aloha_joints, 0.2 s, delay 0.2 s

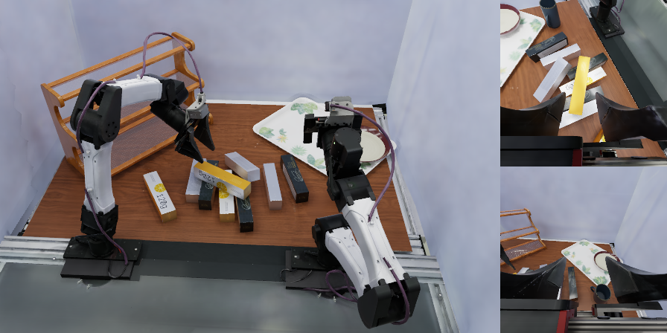R joints 19 10 29 -8 14 -7, 216 -279 325, 98 8 19, 6 -100 7, 86. L joints -23 105 83 -65 63 85, 265 50 162, -33 -83 -45, -94 35 4, 62. Camera -719 -123 1005, 74 3 -67, 5 -100 1
[-0.404, 1.831, 1.441, -1.141, 1.092, 1.491, 0.71, 0.333, 0.168, 0.515, -0.143, 0.243, -0.117, 1.00]

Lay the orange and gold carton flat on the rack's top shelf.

[-0.458, 1.966, 1.549, -1.286, 1.069, 1.736, 0.71, 0.333, 0.168, 0.515, -0.143, 0.243, -0.117, 1.00]
